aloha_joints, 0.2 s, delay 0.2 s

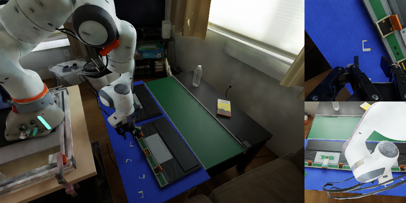R joints -25 60 18 -137 47 203 57, 341 -81 100, 0 -1 -100, 88 -48 0, 46. Camera 236 -642 856, 30 69 -66, 92 -40 0
[-0.439, 1.047, 0.321, -2.398, 0.829, 3.536, 0.999, 0.52]

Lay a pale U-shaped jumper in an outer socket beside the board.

[-0.623, 1.044, 0.312, -2.434, 0.747, 3.547, 1.002, 0.51]
